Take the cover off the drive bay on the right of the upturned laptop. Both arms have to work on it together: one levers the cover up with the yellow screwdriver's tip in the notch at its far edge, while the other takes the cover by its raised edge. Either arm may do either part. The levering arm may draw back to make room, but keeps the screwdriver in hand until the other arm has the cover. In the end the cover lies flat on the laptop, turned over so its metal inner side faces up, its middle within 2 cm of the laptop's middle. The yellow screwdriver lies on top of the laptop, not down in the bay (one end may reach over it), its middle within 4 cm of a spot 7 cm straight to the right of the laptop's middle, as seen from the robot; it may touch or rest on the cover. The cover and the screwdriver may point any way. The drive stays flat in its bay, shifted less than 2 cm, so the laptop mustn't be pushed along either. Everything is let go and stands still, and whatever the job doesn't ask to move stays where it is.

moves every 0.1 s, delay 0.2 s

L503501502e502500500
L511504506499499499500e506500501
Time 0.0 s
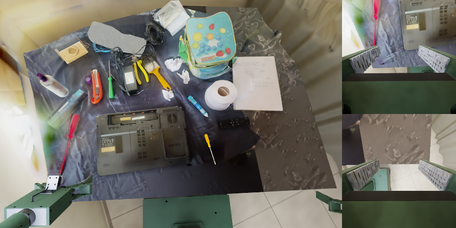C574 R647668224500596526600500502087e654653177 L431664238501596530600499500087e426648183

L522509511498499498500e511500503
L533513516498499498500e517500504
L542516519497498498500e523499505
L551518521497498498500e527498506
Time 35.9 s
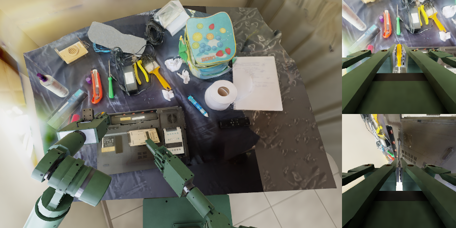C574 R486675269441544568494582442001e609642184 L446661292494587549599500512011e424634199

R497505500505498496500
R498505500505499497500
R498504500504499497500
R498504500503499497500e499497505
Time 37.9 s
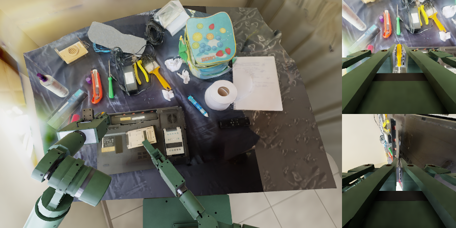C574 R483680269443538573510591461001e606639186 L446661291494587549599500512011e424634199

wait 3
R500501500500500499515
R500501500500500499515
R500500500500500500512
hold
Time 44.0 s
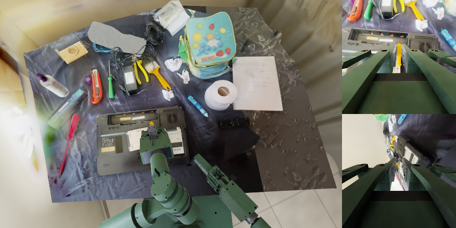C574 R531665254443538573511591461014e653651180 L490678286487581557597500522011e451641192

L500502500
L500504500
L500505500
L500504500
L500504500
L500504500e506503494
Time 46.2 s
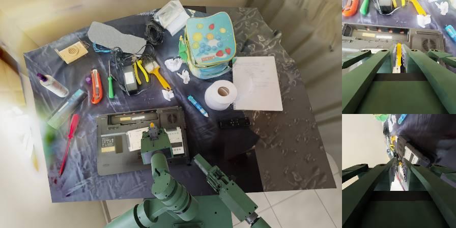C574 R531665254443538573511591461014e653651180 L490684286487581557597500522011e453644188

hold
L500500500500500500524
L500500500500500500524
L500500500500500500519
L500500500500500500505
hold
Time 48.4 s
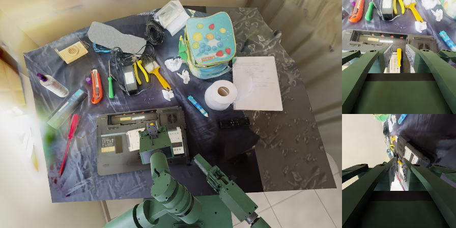C574 R531665254443538573511591461014e653651180 L488677286487582555597500523033e451641192

L420478515494504499500e445489517
L421466514497505499500e443485515
L435461510500505499500e452484511
L460471506501504499500e470489505
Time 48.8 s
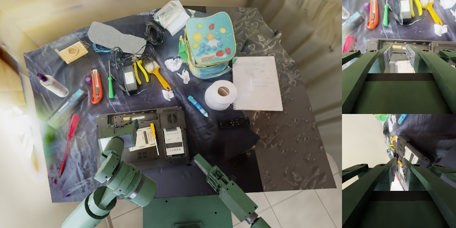C574 R531665254443538573511591461014e653651180 L453666291492587549599501514033e433637197

L485489503e489496501
L497498501
hold
hold
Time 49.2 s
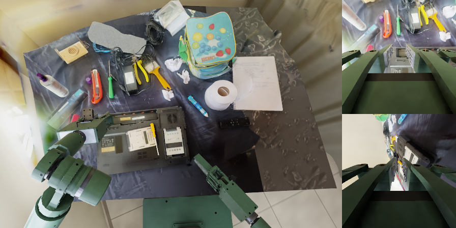C574 R531665254443538573511591461014e653651180 L446661292494587549599500512033e424634199

hold
hold
hold
hold
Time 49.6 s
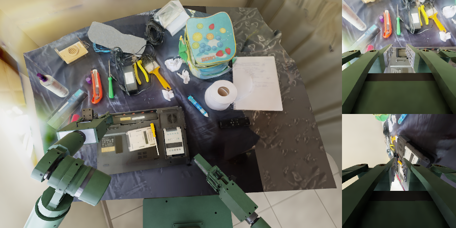C574 R531665254443538573511591461014e653651180 L446661292494587549599500512033e424634199

hold
hold
hold
hold
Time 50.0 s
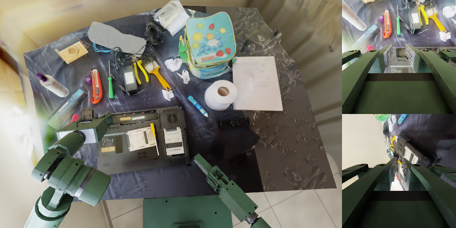C574 R531665254443538573511591461014e653651180 L446661292494587549599500512033e424634199

hold
hold
hold
hold
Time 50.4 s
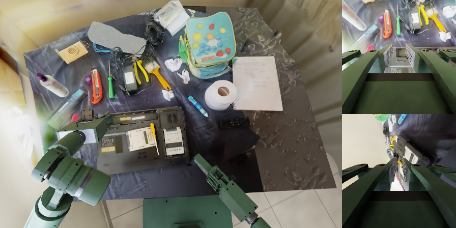C574 R531665254443538573511591461014e653651180 L446661292494587549599500512033e424634199

done
